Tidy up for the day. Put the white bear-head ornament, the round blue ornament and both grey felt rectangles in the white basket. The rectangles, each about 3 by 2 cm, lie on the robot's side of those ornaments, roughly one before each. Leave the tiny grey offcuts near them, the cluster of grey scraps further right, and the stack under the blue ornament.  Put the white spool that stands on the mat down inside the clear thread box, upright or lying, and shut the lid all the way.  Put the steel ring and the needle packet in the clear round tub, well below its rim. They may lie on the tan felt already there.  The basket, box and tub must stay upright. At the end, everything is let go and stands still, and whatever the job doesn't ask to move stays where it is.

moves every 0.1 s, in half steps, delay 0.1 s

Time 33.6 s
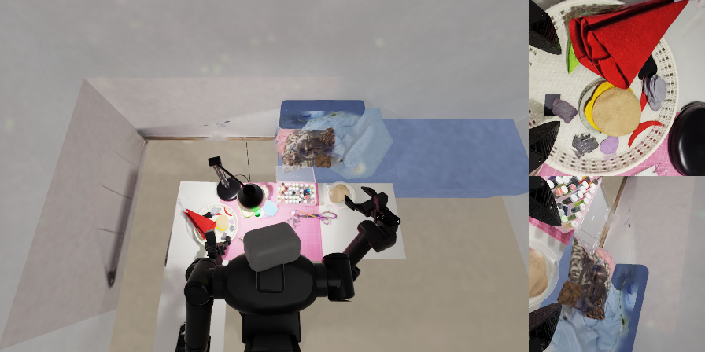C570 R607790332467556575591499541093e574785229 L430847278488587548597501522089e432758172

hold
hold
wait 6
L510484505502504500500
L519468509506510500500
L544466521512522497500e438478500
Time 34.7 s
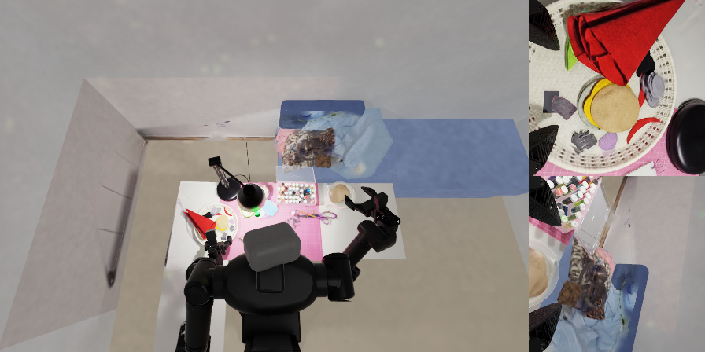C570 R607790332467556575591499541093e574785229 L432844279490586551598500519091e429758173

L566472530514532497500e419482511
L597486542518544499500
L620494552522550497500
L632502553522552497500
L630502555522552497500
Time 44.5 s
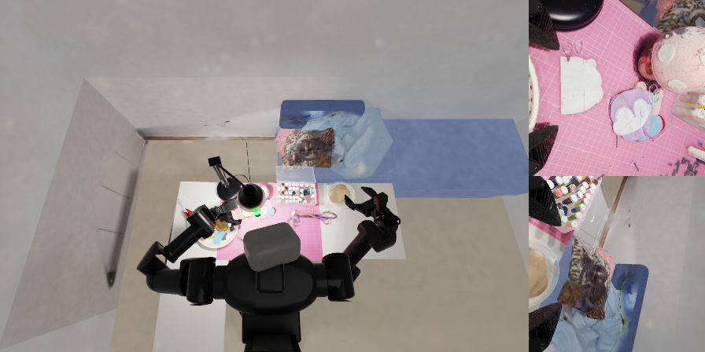C570 R607790332467556575591499541093e574785229 L461844315546586520538500408092e385759238

L506504506
hold
hold
hold
L504508502500496500500
L510516505500494500500
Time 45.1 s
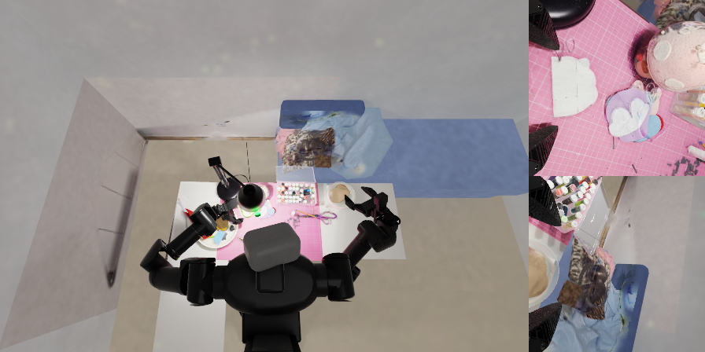C570 R607790332467556575591499541093e574785229 L462845316546586520539500408092e387762241

L517524507498494500500
L517530507498494500500
L513522507
L508518503
L504510504
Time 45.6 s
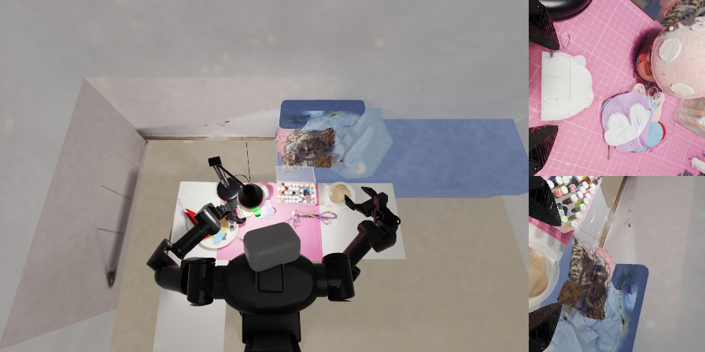C570 R607790332467556575591499541093e574785229 L465851317545587521542500409092e391765241

L502508502
L502504502502500500494
L502502500502500500494
L502502498500500500488
L500504496498500500488
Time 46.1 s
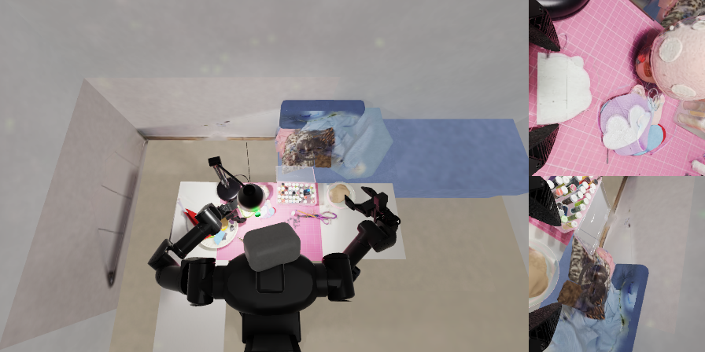C570 R607790332467556575591499541093e574785229 L466851318546586521542500409088e392766241

L498504496498500500488
L496506496498500500488
L496508494498500502494
L496508494498500502494
L496502494498498502494
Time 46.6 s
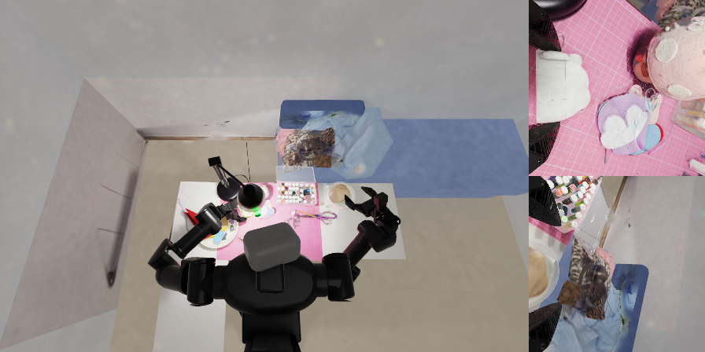C570 R607790332467556575591499541093e574785229 L466851318546586521541500409084e392766242

L496496494498498500504
L496484494
L496474498
L498462502
L500456500
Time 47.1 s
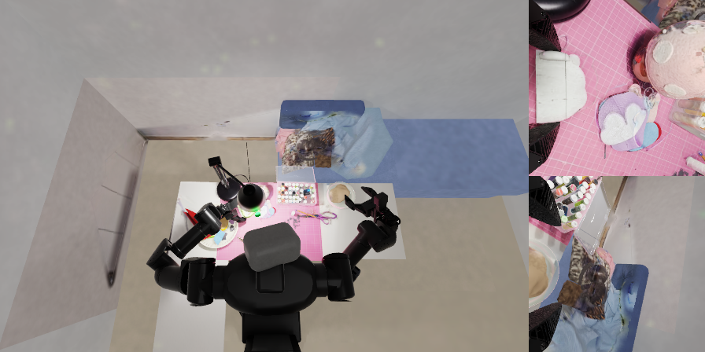C570 R607790332467556575591499541093e574785229 L465847317546587520542499409084e391765241

L500468504
L498486504
hold
hold
hold
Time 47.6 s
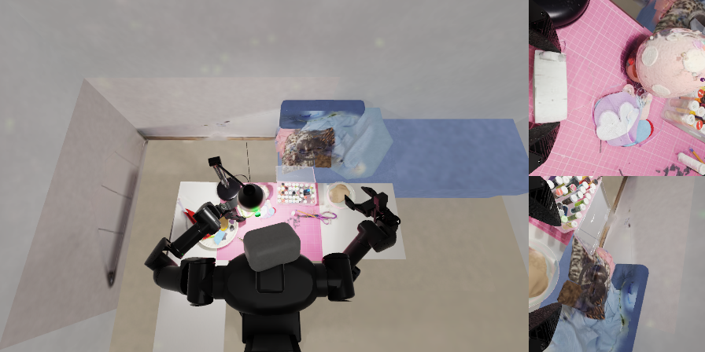C570 R607790332467556575591499541093e574785229 L465843317546586521542500409084e390764242

hold
hold
hold
hold
hold
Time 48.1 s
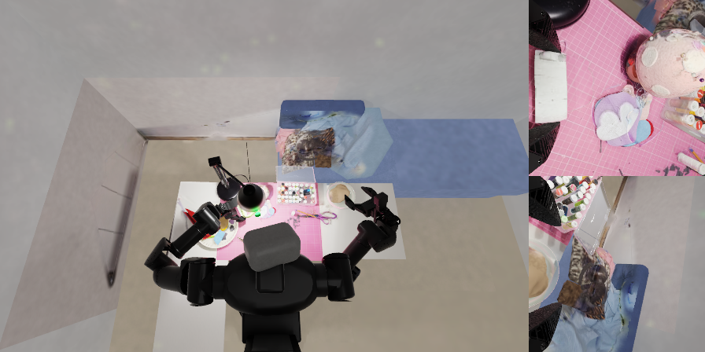C570 R607790332467556575591499541093e574785229 L465843317546586521542500409084e389763240

L494480500504496496500
L488458499507492491500
L470454498509486489500
L460460497507480489500
L445476494508462493500
L441484494508448495500
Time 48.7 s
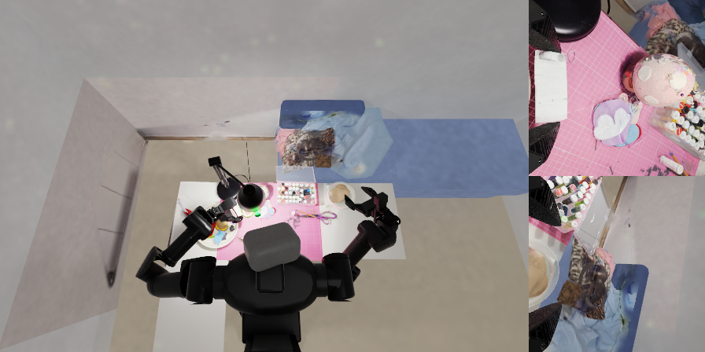C570 R607790332467556575591499541093e574785229 L458833317547581536558502418084e387761227

L435498484506440494500
L427502485506438494500e566532377
L423506481506438494500
L423504483506438496500
L431510489506440496500
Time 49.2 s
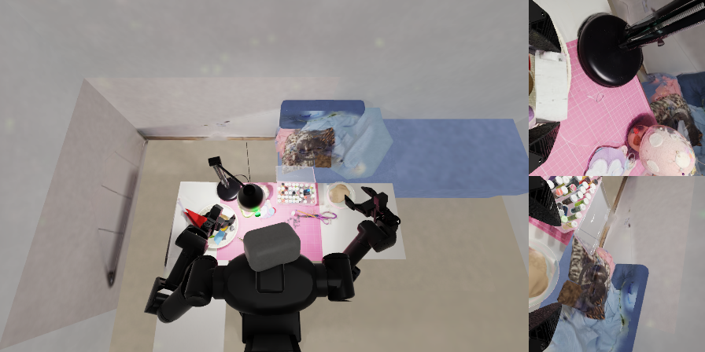C570 R607790332467556575591499541093e574785229 L439833314524576560592503460084e400766202

L441514492506444494500
L456520499502458496500
L462526505498468498500
L469536518494480498500
L476548524490490499500
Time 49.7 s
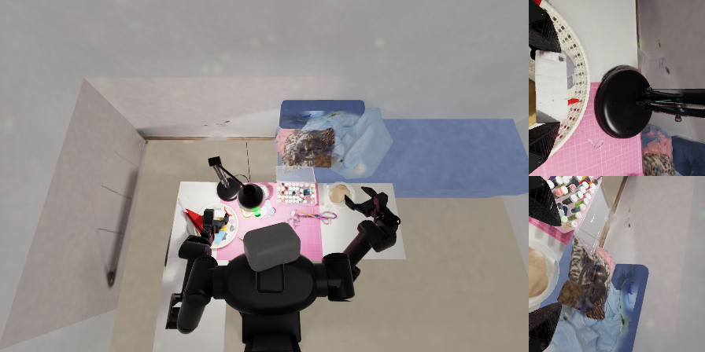C570 R607790332467556575591499541093e574785229 L428839314504576565600500493084e416772194

L482542525492494501500
L491534523494496500500
L499520512496498498514
L500506506498498500507
L502502502500498500506
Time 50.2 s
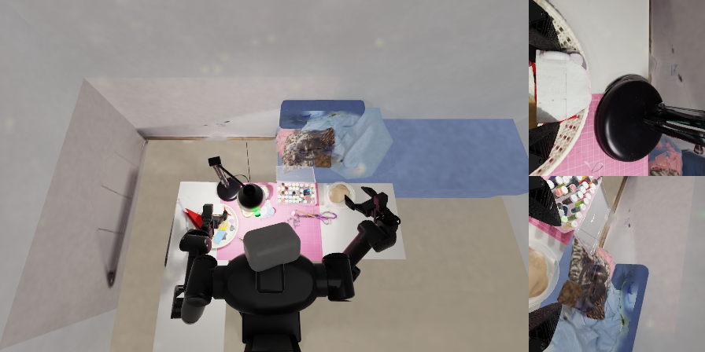C570 R607790332467556575591499541093e574785229 L425846318502579561600500496089e418776201

hold
hold
hold
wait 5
L500494500500500496500
L500490502500500494500
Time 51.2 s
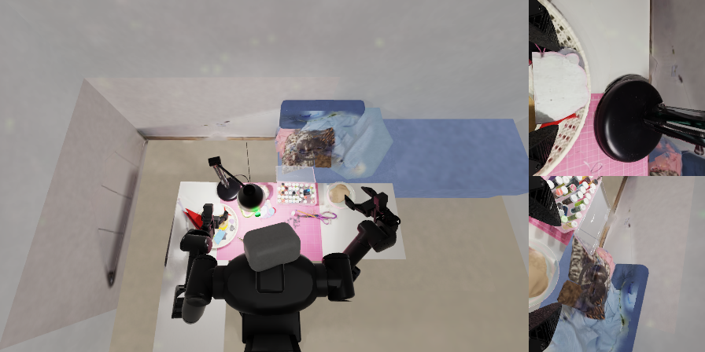C570 R607790332467556575591499541093e574785229 L426846318503579561600499496091e418776201

L494488502500500494500
L496486504500500494500
L494486502500500494500
L496484504501500492500e484494501
L492490507501500492500e482494503
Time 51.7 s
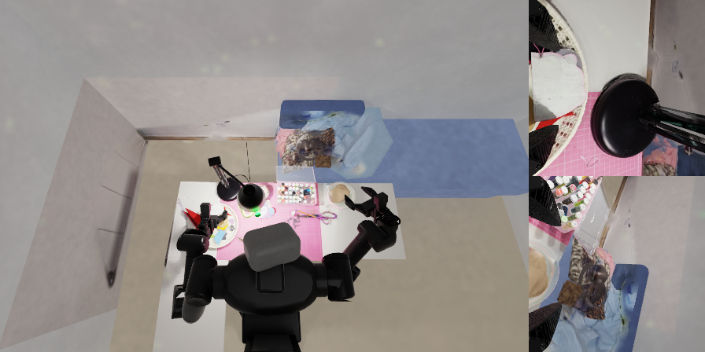C570 R607790332467556575591499541093e574785229 L427843319509579561600492496091e417776202

L484496507500500494500
L489496509499500492500
L489494511499500492500
L489496509500500494500
L490502507500500496500
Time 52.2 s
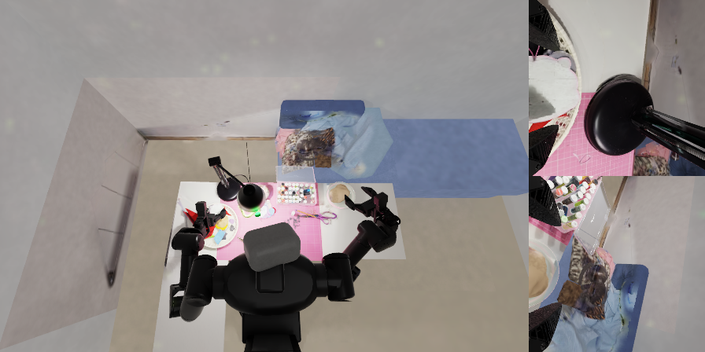C570 R607790332467556575591499541093e574785229 L424842321514578561599485496091e415776203

L492506507500500496500
L494506506
L494506504
L498508502
L500510500
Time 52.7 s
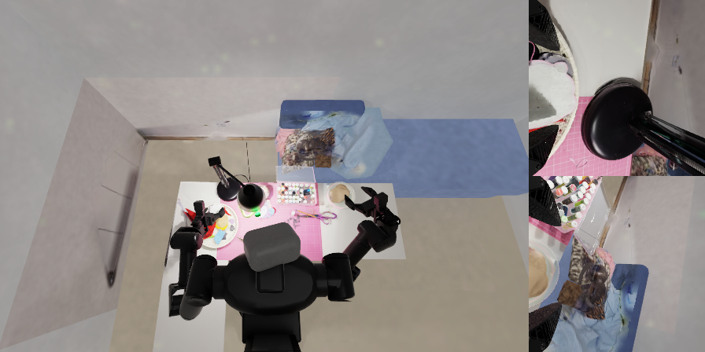C570 R607790332467556575591499541093e574785229 L423844322515578561599483497091e414776205

L500506500
L504502498
L510500497
L510500497
L510500497
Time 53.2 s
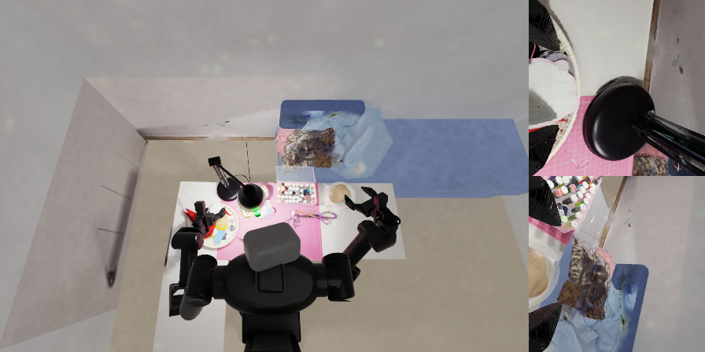C570 R607790332467556575591499541093e574785229 L425845321515578561599483496091e414776204

L510500495
L510500495
L512502495
L512502497e494496496
L510500497e492496499
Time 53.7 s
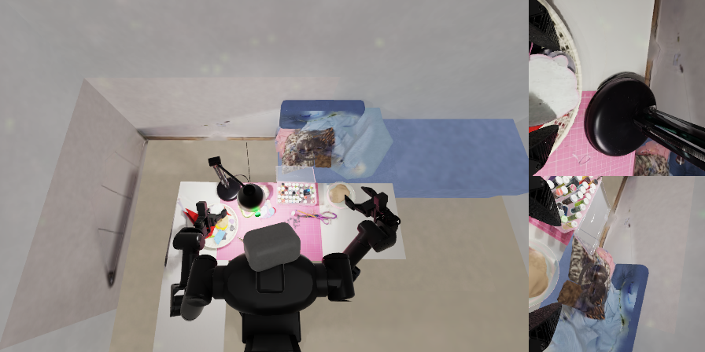C570 R607790332467556575591499541093e574785229 L427845321515578561599483497091e415777204

L500496496
L496492498
L492490499
L492488499
L496488498
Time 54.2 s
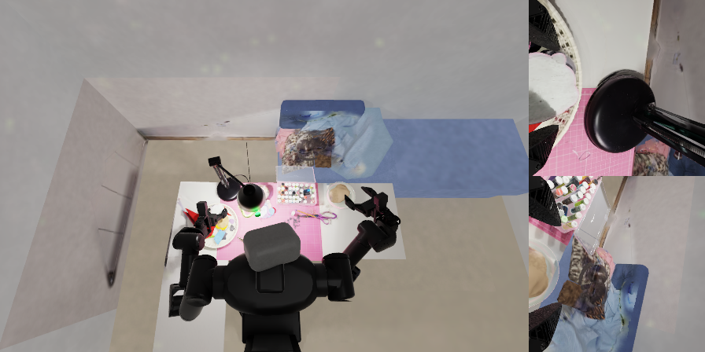C570 R607790332467556575591499541093e574785229 L427844321516578561599483496091e414776204

L496488496
L498488496
L496488496
L498488496
L498488496
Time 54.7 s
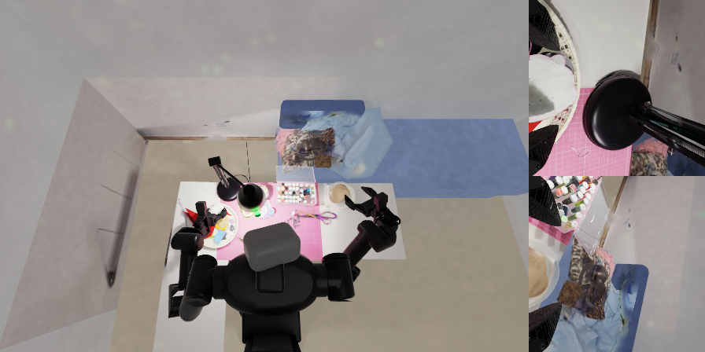C570 R607790332467556575591499541093e574785229 L426841320515578561599484496091e414776203

L498488496
L498492498
L498496498
hold
hold
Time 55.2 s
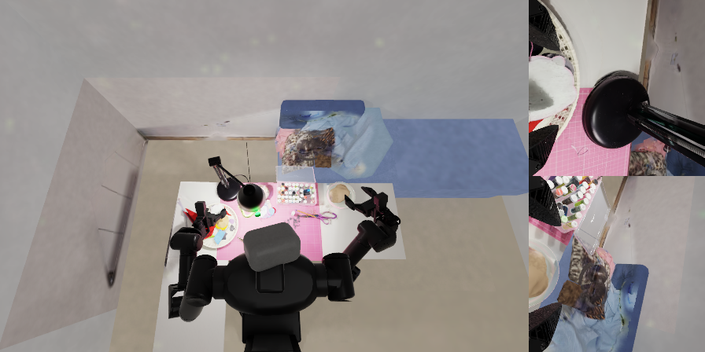C570 R607790332467556575591499541093e574785229 L426839320515578561599484496091e414775202

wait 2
L493482490
L487466481
L468440468507504508500
L455422457513506513500
L444416450517510521500
L438416444520510525500
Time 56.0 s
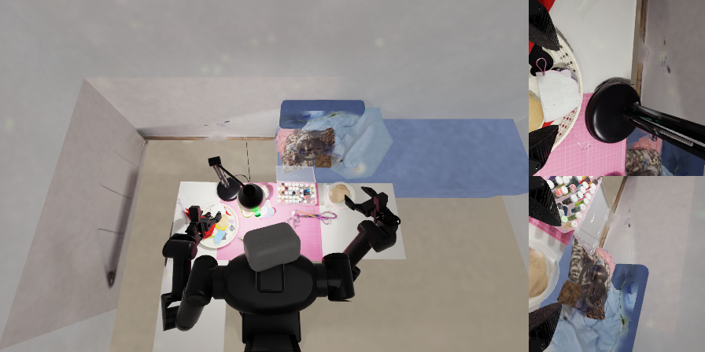C570 R607790332467556575591499541093e574785229 L419823312512573567599491491091e411767192

L444434444509508517500
L452450449501504508500
L462462468
L470474478
L485488489
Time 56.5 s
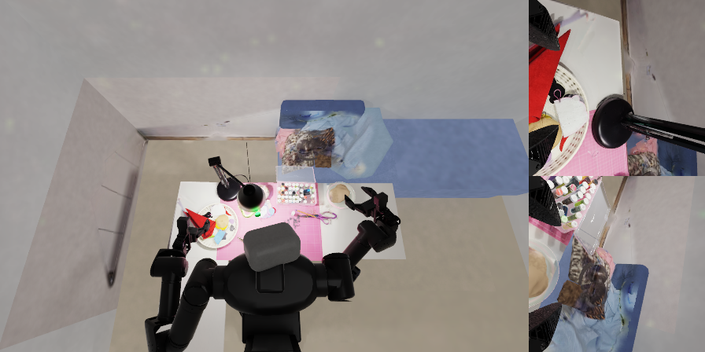C570 R607790332467556575591499541093e574785229 L408811302509571570599500487091e409753178

L494494496
L502498500
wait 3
R490518495498504500500
R479536487496508500500
R467558480490520503493e454502445
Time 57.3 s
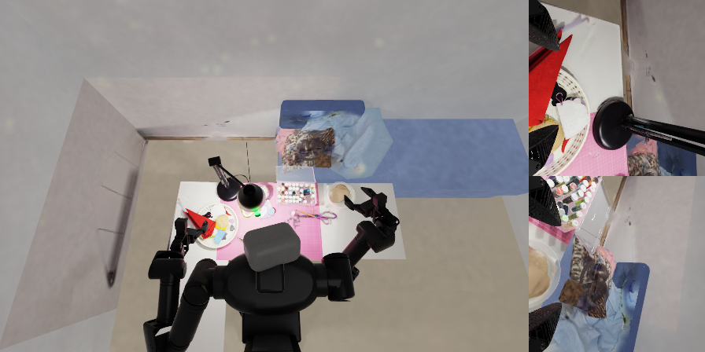C570 R605794331469557576592500538093e571785226 L407811301509571570599500487091e409752177

R464568474486532503493e463494420
R456574471482540503481
R456572471478546501484
R450570471478548503477
R450568473478548503484
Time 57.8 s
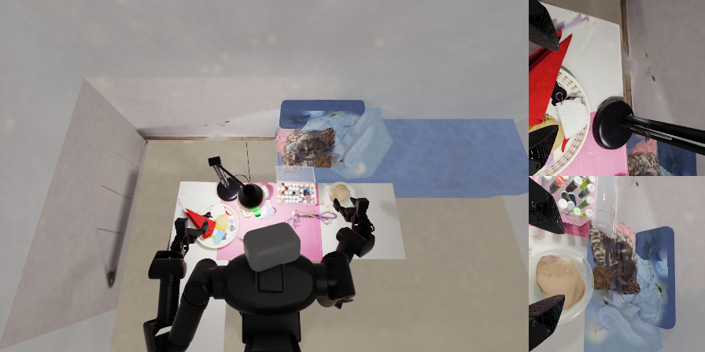C570 R599812325499569573600505497071e564784213 L407811301509571570599500487091e409752177

R454574469476550504477
R456578467474556504484
R459586461470564504477
R459596453464574504484
R461600451466572506486
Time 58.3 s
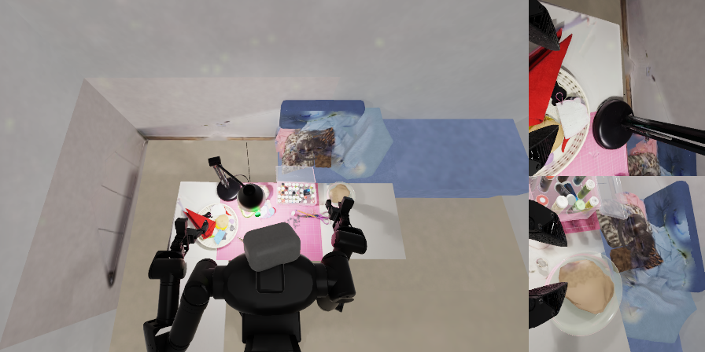C570 R593824324519575563594504467039e563783210 L407811301509571570599500487091e409752177

R458608449466566508493e500500502
R467602452469552510500
R473592460475536510500
R483548487488512505500e518498501
R494510500e524498496
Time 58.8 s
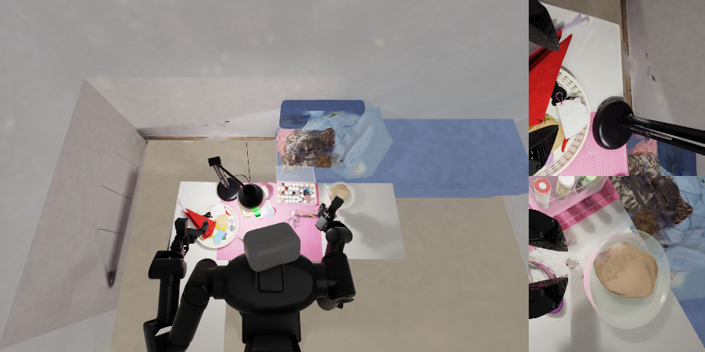C570 R588840318532585542579501439033e563784211 L407811301509571570599500487091e409752177

hold
R498504498
hold
hold
hold
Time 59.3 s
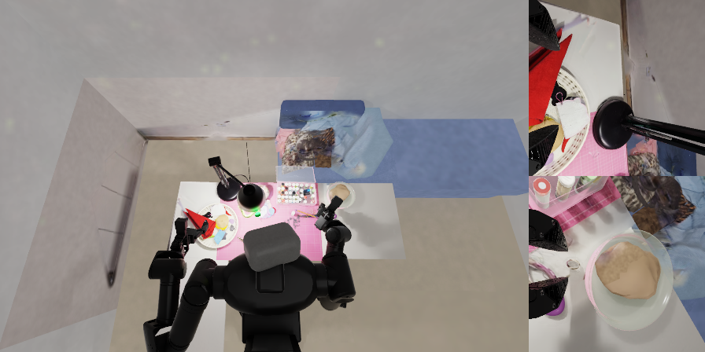C570 R588840318532585542580500439033e566783212 L407811301509571570599500487091e409752177

hold
R504508506
R509514511
R513522515e542494503
R513526515e552492502
R510526505
R502518504
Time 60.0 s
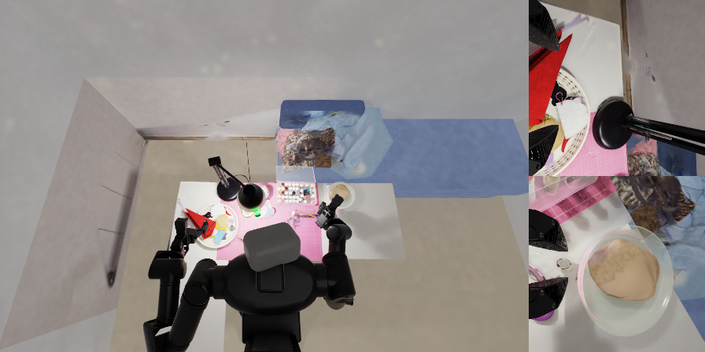C570 R591846321532585542579500439033e573782213 L407811301509571570599500487091e409752177

R502510504e534492498
R502508504e542488497
R500510496500496498467
R498506496500498500467
R500500498500500500477
